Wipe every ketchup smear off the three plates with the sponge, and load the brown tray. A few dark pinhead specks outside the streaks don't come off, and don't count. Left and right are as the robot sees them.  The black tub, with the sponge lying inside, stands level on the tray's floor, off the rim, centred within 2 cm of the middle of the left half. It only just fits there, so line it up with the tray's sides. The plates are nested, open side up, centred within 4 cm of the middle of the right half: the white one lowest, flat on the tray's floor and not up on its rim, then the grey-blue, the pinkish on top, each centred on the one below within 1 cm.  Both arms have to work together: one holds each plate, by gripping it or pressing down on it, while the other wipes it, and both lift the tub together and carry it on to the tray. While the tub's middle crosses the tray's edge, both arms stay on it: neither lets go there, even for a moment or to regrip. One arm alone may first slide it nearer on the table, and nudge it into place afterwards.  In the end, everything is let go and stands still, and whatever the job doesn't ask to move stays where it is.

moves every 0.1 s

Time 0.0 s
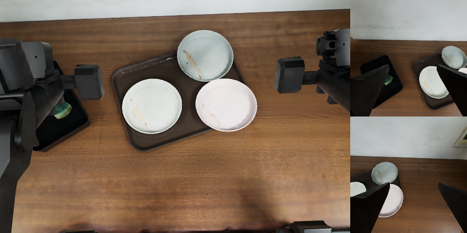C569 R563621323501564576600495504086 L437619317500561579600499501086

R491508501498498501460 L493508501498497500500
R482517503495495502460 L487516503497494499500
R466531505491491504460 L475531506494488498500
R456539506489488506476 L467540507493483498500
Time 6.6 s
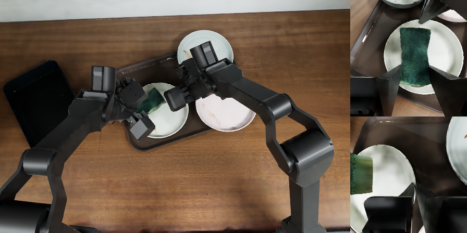C569 R497694337454586523578526557001 L469682324543583536558505419039

L509501500500507500490
L503501500
hold
hold
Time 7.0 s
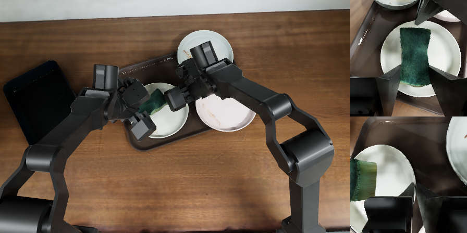C569 R497694337454586523578526557001 L470683324545583534555504417039

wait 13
L499507507
L499514515
L499519514
L498520510
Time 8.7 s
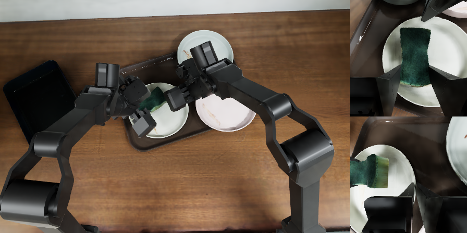C569 R497694337454586523578526557001 L470689328545583534556504417039

L500517500
L502513491
L507507483
L512503478
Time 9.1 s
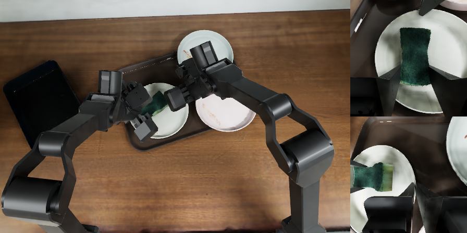C569 R497694337454586523578526557001 L472692325545582536555506417039

L515504475
L516504476
L514503480
L512503484
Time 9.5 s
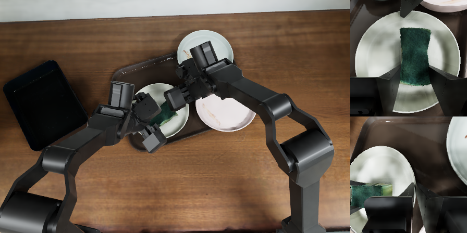C569 R497694337454586523578526557001 L477692318545582536555506417039

L505496496
L500490507
L489490522
L481495529
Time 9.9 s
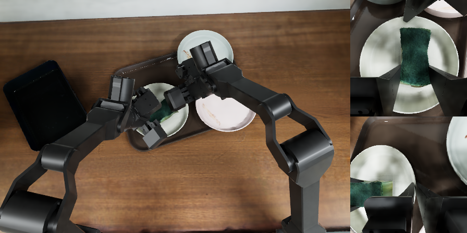C569 R497694337454586523578526557001 L476689322544583534556505417039

L479500527
L482504520
L491509506
L497512495
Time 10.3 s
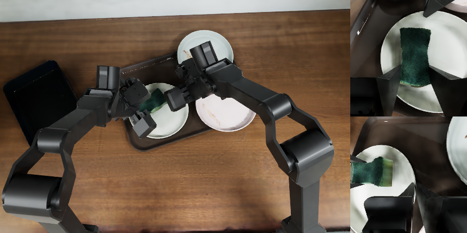C569 R497694337454586523578526557001 L470691328545583535556505417039

L505510483
L510504477
L515504474
L517504476
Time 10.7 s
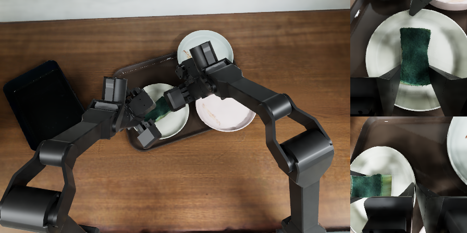C569 R496694337454586523578526557001 L474692321545582536555506417039

L516504480
L513504483
L507496495
L502487505
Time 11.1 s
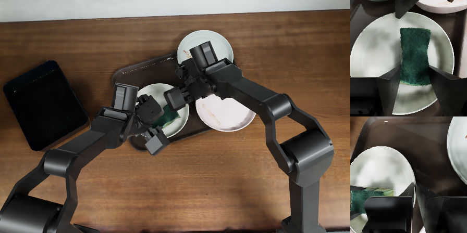C569 R496694337454586523578526557001 L479691317544583535555505417039

L496474508
L492466507500499500490
L477473495500493501490
L464482484499488501490
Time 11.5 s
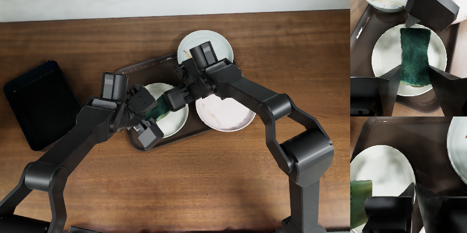C569 R496694337454586523578526557001 L473680317542583537560505420039

L452488476499483501490
L448488473499482501490
L450489474498483501490
L452489476498484501490
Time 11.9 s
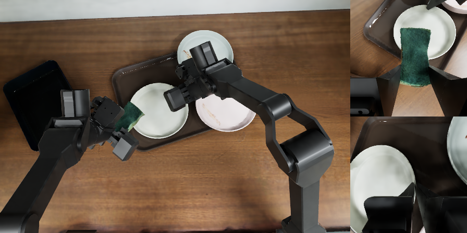C569 R496694337454586523578526557001 L452675307531584544577504437039

L466493483499488501490
L478496488499492501490
L492497495
L497499498
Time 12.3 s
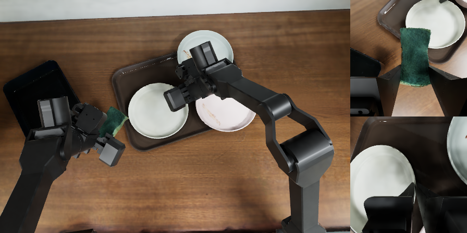C569 R496694337454586523578526557001 L445673303526585546583505444039

hold
hold
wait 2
R500499500500500500525
R500499500501500500525
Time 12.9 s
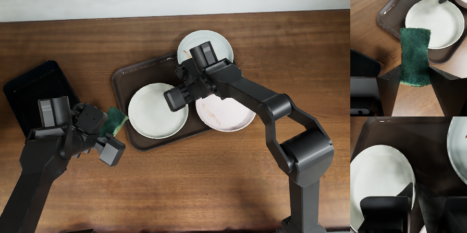C569 R497694337454586523578526557016 L445673303526585546583505444039

R499499501501500501519
hold
hold
hold
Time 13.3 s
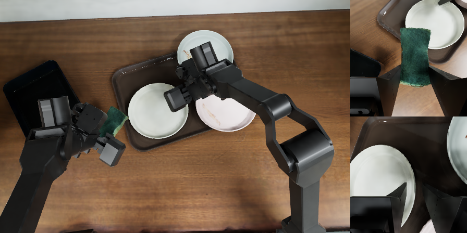C569 R496694337454586523578526557026 L445673303526585546583505444039

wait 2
R500489499
R501478499
R507468504500502500500
R513465508501504500500
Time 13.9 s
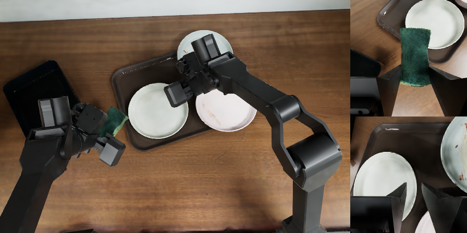C569 R498685338454586524578526556026 L445673303526585546583505444039

R529476519502509501500
R543488529503513502500
R553497535504515502500
R554498535504515502500
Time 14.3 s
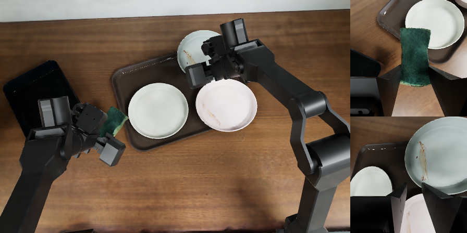C569 R515680350457583535587526543026 L445673303526585546583505444039

R553500535504515503500
R553502536503514503500
R551503534503513502500
R548503532503511501500
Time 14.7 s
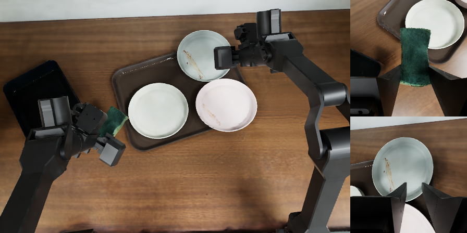C569 R536681364463580547592527527026 L445673303526585546583505444039

R533502523503508501500
R522501515502505501500
R508500506
R503500502
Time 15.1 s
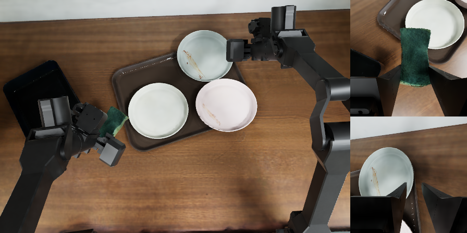C569 R543681370465579551594528521026 L445673303526585546583505444039

hold
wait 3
R496508507499500500500
R493517513498500501500
R491520515
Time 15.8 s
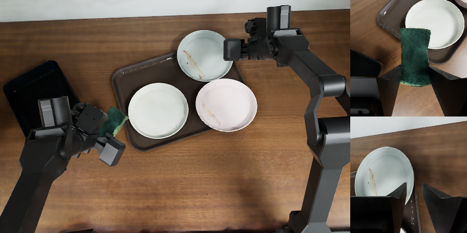C569 R541686373464579549593529521026 L445673303526585546583505444039

R491520514
R493516512
R494514510
R497507505
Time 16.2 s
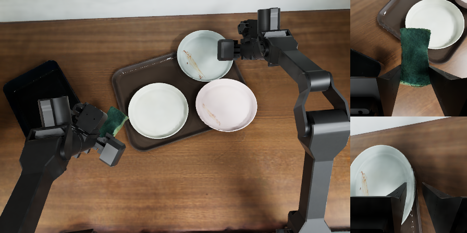C569 R538692377464579549593529521026 L445673303526585546583505444039

R500502502
hold
hold
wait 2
R500500500499500500474
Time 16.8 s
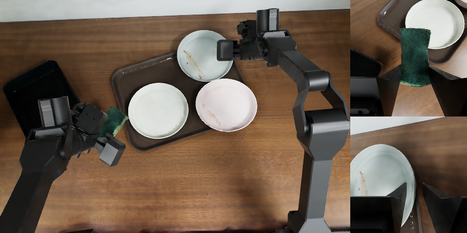C569 R538693377464579549593529521026 L445673303526585546583505444039

R500500500500500500474
R500500501500500500489
hold
hold
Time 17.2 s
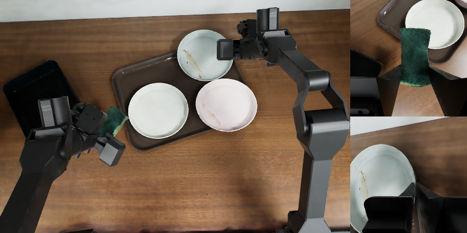C569 R538692377464579549593529521001 L445673303526585546583505444039

hold
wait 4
R499487497498500500499
R498475495496500499499
R495472493493500499499
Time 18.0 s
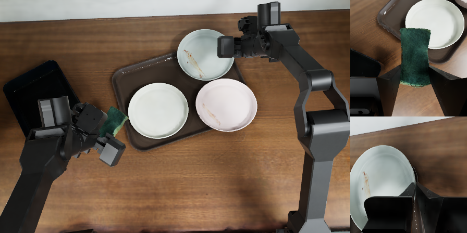C569 R538687376465582545594529519001 L445673303526585546583505444039

R493474493492500499499
R496486495494500499499
R499495498
hold
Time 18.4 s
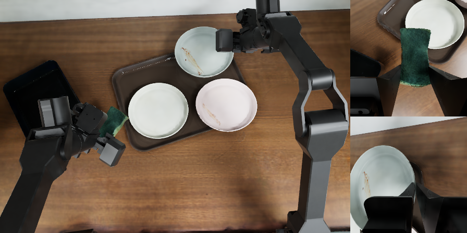C569 R537682374466585540594529517001 L445673303526585546583505444039

hold
hold
hold
R490500492501497501499
R482500484500494501499
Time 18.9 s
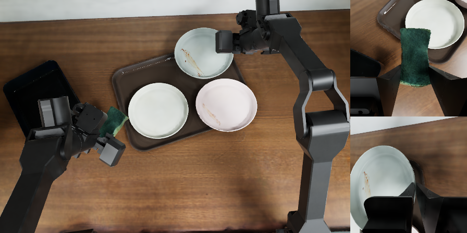C569 R535683372465585539594530519001 L445673303526585546583505444039

R466502471499489501499
R456502461499485501499
R450502456500483500499
R450502456501483500499
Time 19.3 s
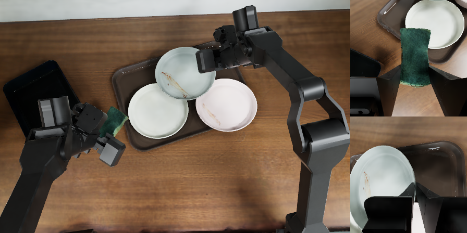C569 R518683357457585531588531537001 L445673303526585546583505444039

R451501457501484499499
R451502457501484499499
R459503464501486498499
R467505471501489498499
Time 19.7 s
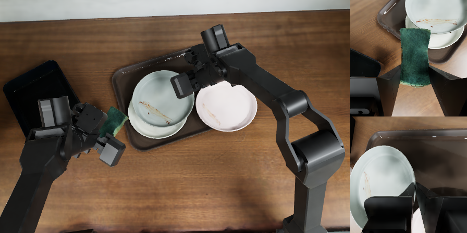C569 R500684341453585523578529555001 L445673303526585546583505444039

R482510484501494498499 L509503507502503499490
R493514494501498498499 L519505514503505498490
R499516499501500498499 L535510526504509496490
R500515500 L545513534505511495490
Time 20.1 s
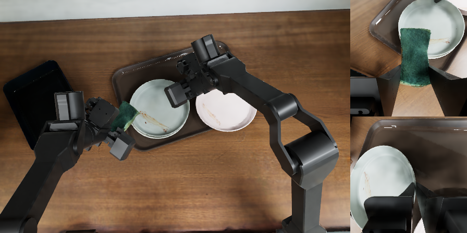C569 R497689338455586522577526558001 L454676310533582547578505437039

R500508500 L548513536505512495490
R500503499 L545512534505511495490
L532509525503508496490
L521506516502505498490
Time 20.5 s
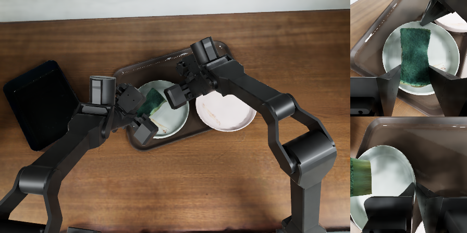C569 R497690338455586522577525558001 L470681322544577546569504428039

L508503507
L503501503
hold
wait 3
L498508505
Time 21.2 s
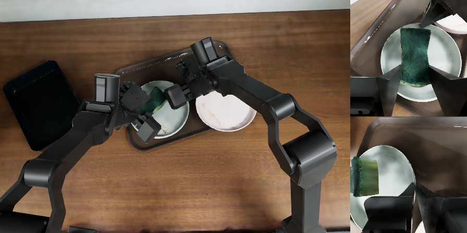C569 R497690338455586522577525558001 L471681323545577546568504427039

L495516510
L494520509499500501490
L495521505
L500517497
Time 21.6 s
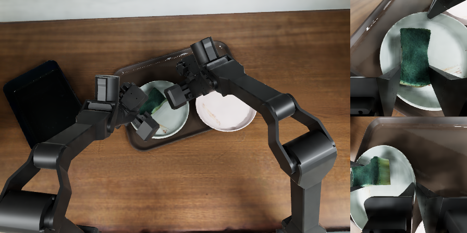C569 R497690338455586522577525558001 L469689326544578545568504427039

L503512491
L511506485
L516504481
L519503480
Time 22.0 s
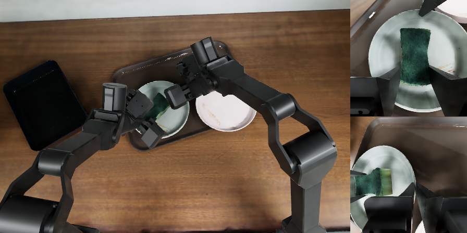C569 R497690338455586522577526558001 L474690321544577547568506427039

L520503480
L518502483
L515503486
L506496497
